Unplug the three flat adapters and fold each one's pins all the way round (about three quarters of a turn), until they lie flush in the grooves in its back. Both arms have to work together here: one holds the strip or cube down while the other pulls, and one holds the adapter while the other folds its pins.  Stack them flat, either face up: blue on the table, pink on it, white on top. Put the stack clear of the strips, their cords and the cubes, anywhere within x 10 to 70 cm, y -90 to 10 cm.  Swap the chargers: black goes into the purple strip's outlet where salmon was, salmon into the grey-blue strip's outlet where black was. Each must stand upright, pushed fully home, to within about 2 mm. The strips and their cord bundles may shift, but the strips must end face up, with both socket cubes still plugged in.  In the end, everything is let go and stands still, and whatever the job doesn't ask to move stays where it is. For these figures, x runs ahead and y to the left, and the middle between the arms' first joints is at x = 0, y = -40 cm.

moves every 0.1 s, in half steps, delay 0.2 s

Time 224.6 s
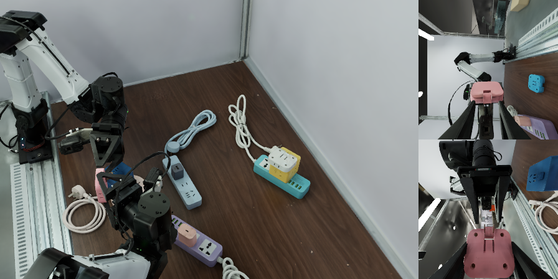C547 R447672382426499568495600496065 L443671390497499400494600499039

R524490497508518496490 L527490514500464496500
R520488493508512496490 L519492511492474541489
R513486491508508496490 L513490509483482585489
R507484488510504493490 L506490506473490624492
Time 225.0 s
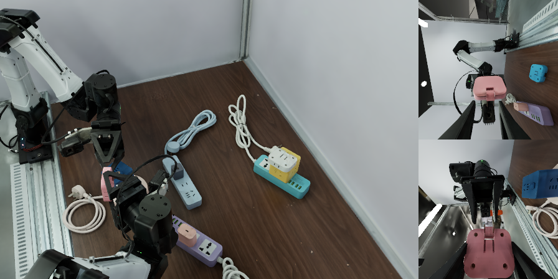C547 R450672383432500573494600495065 L446671392513499401493600499037

R505484486510502493490 L502490504469492644500
R503484486510502493490 L500490504465494654500
R503484486508502496490 L498492504464496659500
R503486488508502496490 L496490504464496661500
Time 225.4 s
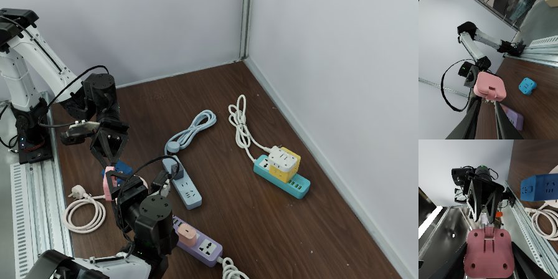C547 R451672384434500575495600496065 L449671392519498402445582488028

R502488492506500496490 L496490504464496662500
R500494496 L496490502473496618500
L496490504483496575500
L496490504490498537500
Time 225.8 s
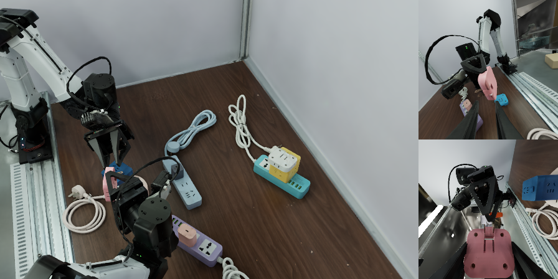C547 R452671382435499576496600498065 L450671393523498403405521477028

L496490502495498516500
L496490502496498506500
L496490502
L496490504
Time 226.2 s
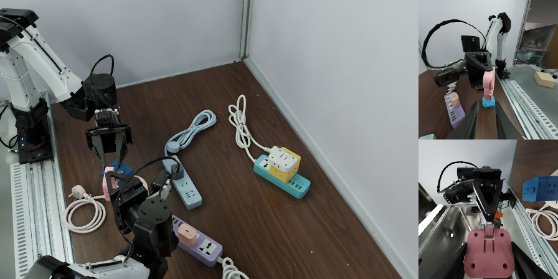C547 R452670382435499576497600499065 L451672393524499403403496476028

L498492502
L500494500
hold
hold
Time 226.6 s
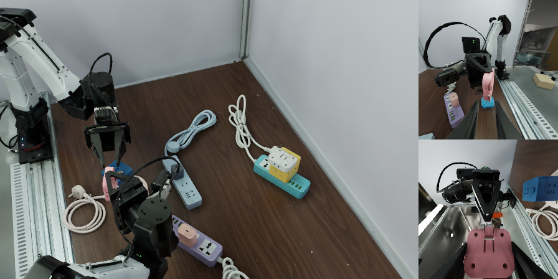C547 R452670382435499576497600499065 L450671393524498403403494476028

hold
L499500490
L499502482502502496500
L504502474
L514500469
L524500464
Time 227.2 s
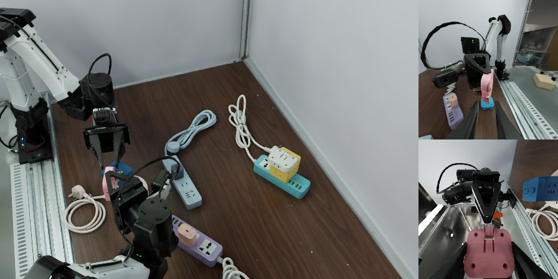C547 R452670382435499576497600499065 L449671392524498403403495476028

L530498462
L528496464
L524496466
L520494467500508496500
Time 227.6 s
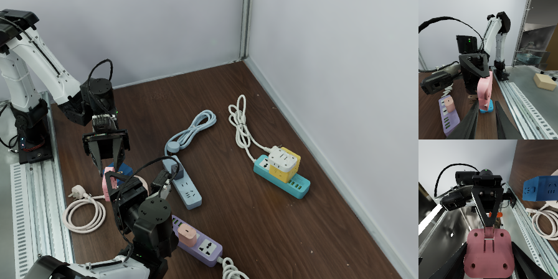C547 R452670382434499575497600499065 L450672387523499403403495477028

R500500504 L512494463500518496500
R498500506 L508494467500518496500
R498500506 L500496470500526496500
R498500506 L492496472500530496500
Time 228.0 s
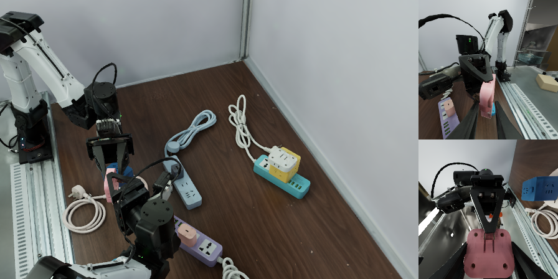C547 R453670381434499575497600499065 L453672384523499403403495478028

R500500504 L492496474500530498500
R502500504 L491498477500528498500
R504500504 L491498477500524498500
R504500502 L491500481500520498495
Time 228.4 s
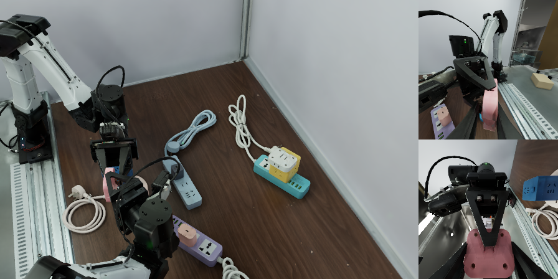C547 R452670381434499575497600499065 L454671381514498401401496486028

R504500502 L491502485502516500495
L491502489502514500500
L491502491502512500500
L493502490502512500500
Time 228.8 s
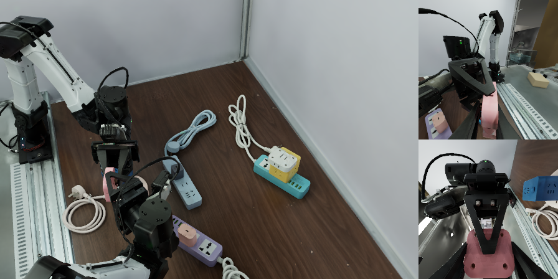C547 R452670382434499575497600499065 L454671379509498400400496491024

L493502490500512500500
L494502492500510500500
L494502494500506500500
L496502498
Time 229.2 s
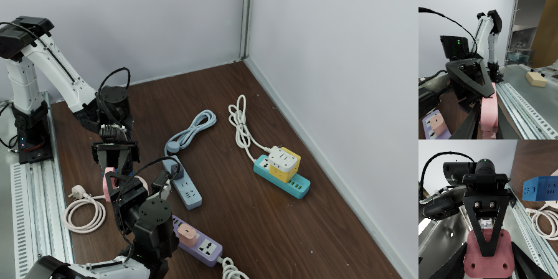C547 R452670382434499575497600499065 L454671379506498400400496494024

hold
hold
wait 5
L500500500500500500476
L500500500500500500476
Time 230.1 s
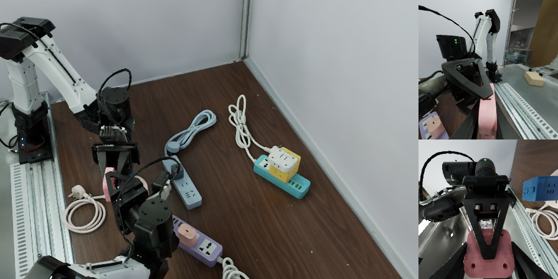C547 R452670382434499575497600499065 L453671378505498400400496496024

L500500502500500500485
L502500502500498500484
L502500502500498500484
hold
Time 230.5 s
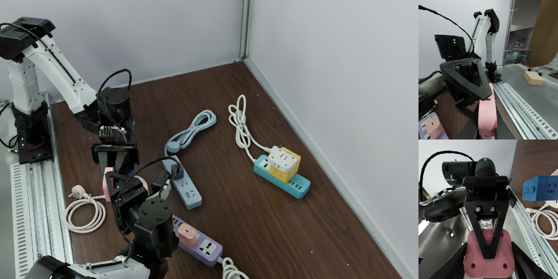C547 R452670382434499575497600499065 L453671378504498400400496496016

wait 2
L502500502500498500514
L502500502500498500507
L502500502500498500506
L504500502
R498506498 L506500502
R498506498 L504500502
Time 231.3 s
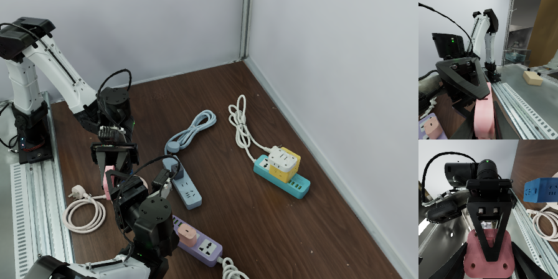C547 R452670382435498576497600500065 L452671378503498400400496497023

R498506498 L504500502
R498506498 L505500512
R498506498 L503502520500494500500
R498506498 L502502526500492500500
R498506498 L502500530500492500500
R498506498 L502492530500492498500
R500506498 L502484528498494496500
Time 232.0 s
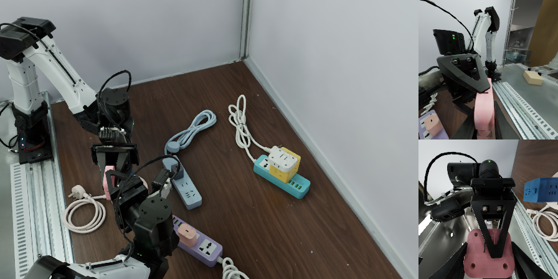C547 R452670382434498576497600500065 L452673379504499400400495496023

R500506498 L500484528498494496500
R500506498 L501488522498496496500
R498504498 L501488516
R498504498 L501486510
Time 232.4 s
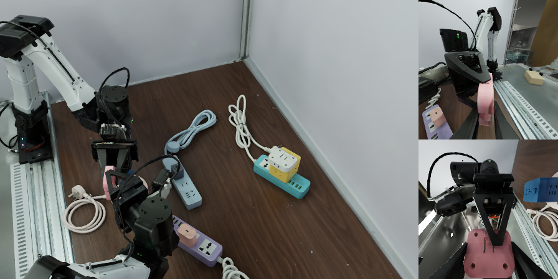C547 R452670382434498576497600500065 L452673382507499400400494493023

R498504498 L499486510
R500504498 L499486510
R500504498 L498486508
R500504498 L498490506498500496477
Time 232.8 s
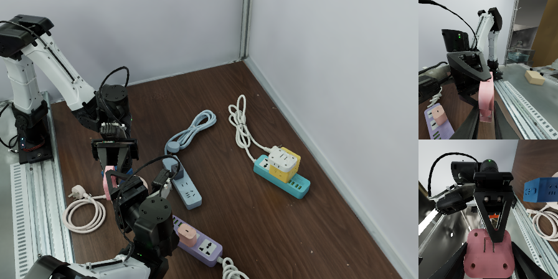C547 R452670382434499576497600500065 L452673383508499400400495492023

L498494502500500498477
L498500500500500500484
L498500500500500500484
L498500500500510500484
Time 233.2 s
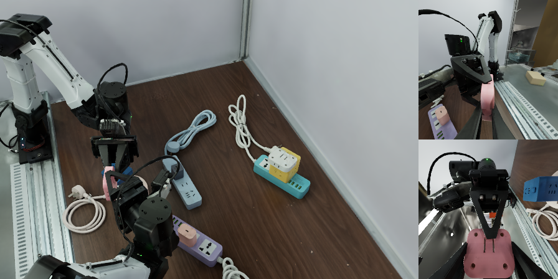C547 R452670382434499575497600499065 L453672384509498400400496491016

L498500500500520500490
L496500500500530500490
L496500500500538500490
R498502496 L494500496500542500490
R494502494 L490500497500544500490
R492502493500494500490 L488500495500536500490
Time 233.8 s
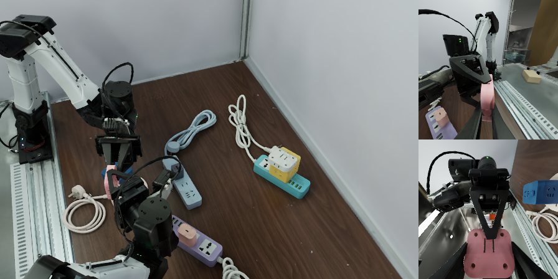C547 R453670383437498577497600500065 L454672385502498400400496498016

R492500493500494500490 L482498495500530502490
R492500494500494500490 L482498495500522502490
R492500494500494500490 L482498497500520502490
R492500494500494500490 L482498497500520502490
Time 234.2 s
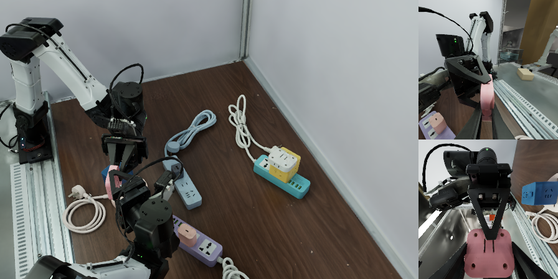C547 R454670383437499578497600499065 L455672384494497400400496507016

R492500494 L482498497500520502490
R494500494 L482498497500520502490
R492500494 L482498497500520502490
R492500494 L482498497500520502490
R492500494 L482498497500520502490
R492500494 L482498497500520502490
R494500494 L482498497500520502490
R494500494 L482498497500520502490
R494500494 L482498497500520502490
R492500494500494500490 L482498497500520502490
R492500494500494500490 L482498497500520502490
R492500494 L482498497500520502490
R494500494 L482498497500520502490
R494500494 L482498497500520502490
R495508482503492486490 L482498497500520502490
R498518472504490474490 L482498497500520502490
R499528458508486459490 L482498497500520502525
R499534446509484449490 L482494497500520504525
R502542438509480445490 L484492501501520510522
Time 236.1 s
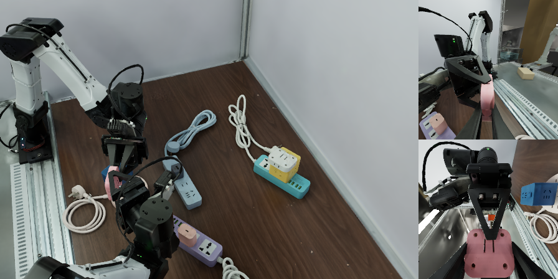C547 R453671382437501578501600500065 L455672384493497400400499507017

R509536447511488445490 L498494498500510506500
R507528451513490443490 L509498519500492506500
R511518457516490439490 L515508541502478506500
R516510459518490437490 L522516567506464506500
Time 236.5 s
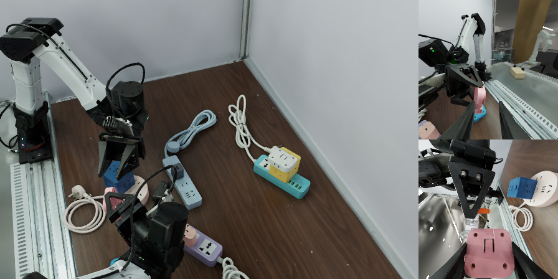C547 R452678373432514572522597503065 L451670384483497402401498517039

R516510461518492435490 L523518581510456503500
R518514459516492435490 L532528570524458503500
R520518459516494433490 L541548556534462506500
R522518459516492433490 L547572545545468513505
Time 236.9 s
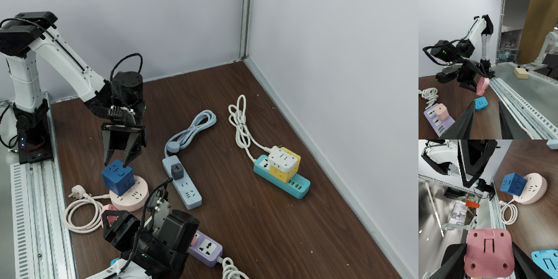C547 R452683366432525569544589511065 L454670394496498400400495504039

R524516460516492431490 L549584543551470517505
R524520458514492431490 L543592547555472519505
R521524455512492433490 L537598550559474520500
R521530451510494433490 L535602552559476522500
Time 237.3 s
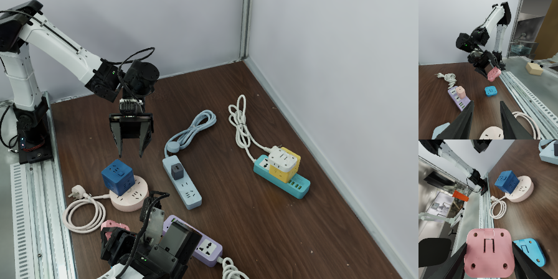C547 R453686360437537568565574520065 L461672402511513401401494488044

R519536449506494436490 L535604554559476522500
R521536451506494436490 L533602556559478522505
R523534453506494436490 L534598558559478520505
R525534452506494436490 L536592558559478518505
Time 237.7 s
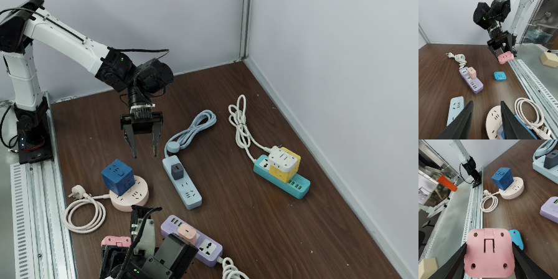C547 R453690353445548569581552528065 L468680408520536409404490475046

R525534452506494438490 L536588560559478518500
R524524466503496452490 L523572547547484513500
R522524473503496454490 L521566545543486513500
R523522479501498458490 L517562543539488512500
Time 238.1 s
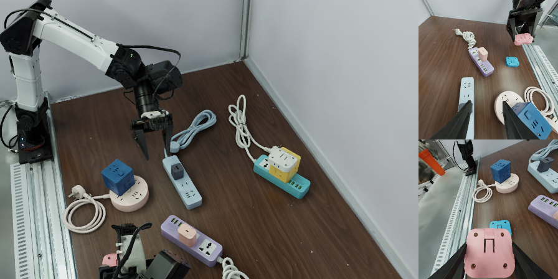C547 R454695346456557569590529533065 L474689414525557422408490463051

R521522477504498460490 L521558541539490512500
R523512485504500464490 L514550535533492510500
R522508501504502472490 L510544531529494508500
R521508513503502478490 L504540526524496507500
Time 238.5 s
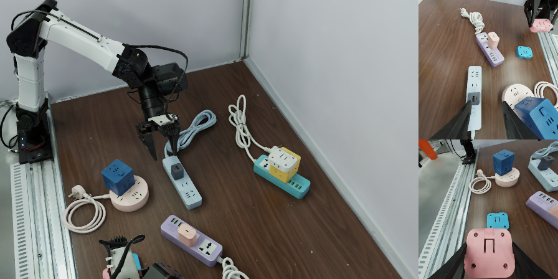C547 R453700342462562569592515537065 L477694419527569433411491455051

R517510517501504482490 L505536524522496507500
R515510519501504484490 L505536522520498507500
R511512519499504488490 L505534520520498507500
R511512519499506490490 L505534520520498507500
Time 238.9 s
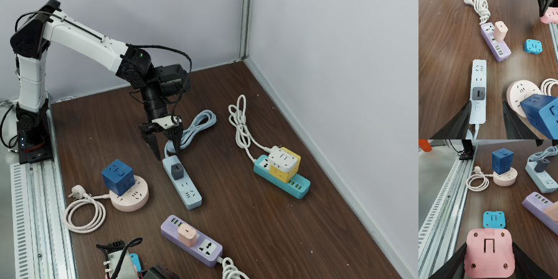C547 R455702342466563570592508538065 L479696421528574439413493452051

R511510519500506492490 L503532518518498505500
R513504515500508492490 L501528514516500505500
R515500511498508492490 L497526510512500505500
R515498509498508492490 L496524508510502503500
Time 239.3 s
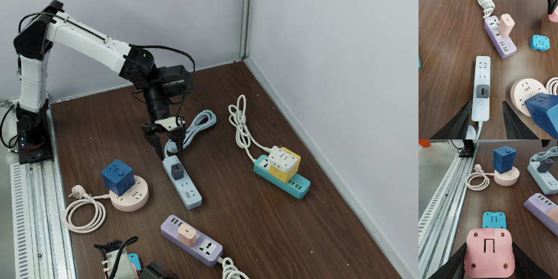C547 R454704343466563570592506539065 L480698423528577443413494450051

R514498507498506492490 L494524506510502503500
R512498507498506494490 L494524506510502503500
R512496507500506494490 L494522506508502504500
R510494507500504496490 L494516502506502504500
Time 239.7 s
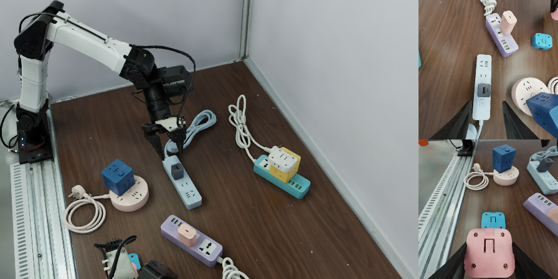C547 R454704344468564569592505538065 L481699423528578445414495450051

R508494506 L496508500
R504492506 L496502498
R504492506
R502492506
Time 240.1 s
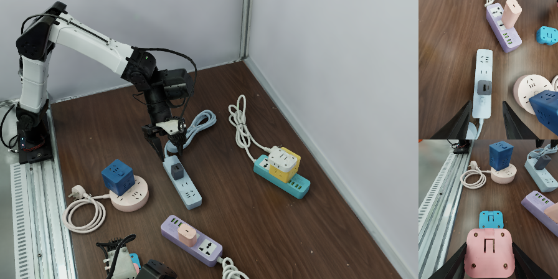C547 R455705344470566569593504536065 L480701425526581447414495449051

R502490506
R502492506
R502494504
hold
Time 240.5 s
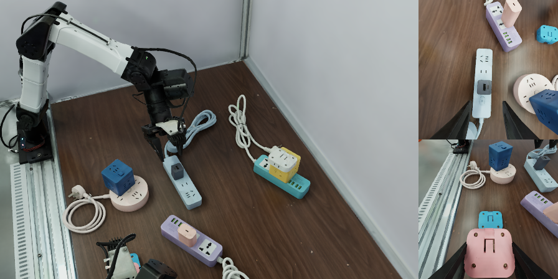C547 R455705344471566570593504536065 L480701425526581447414495450051

hold
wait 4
R491510517
R486520535498500500490
R479532555496500498490
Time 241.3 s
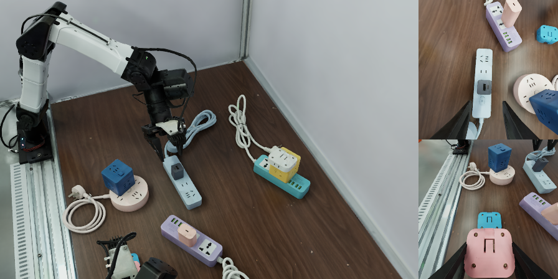C547 R456704345471565570593503536065 L480701425526581447414495450051

R486534561494504496490
R499524552498508494490
R507512550502510492490
R509508546506510494490
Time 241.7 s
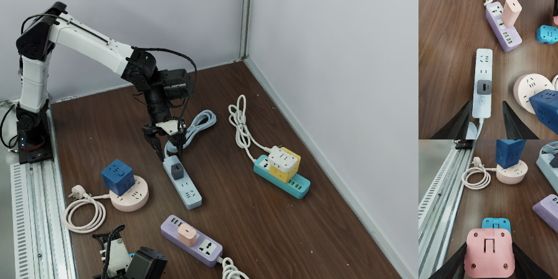C547 R450710351466568565591507540065 L480701425526581447414495450051

R506508538504508494490
R508504526504506496490
R511498517504506496490
R511494511504506496490
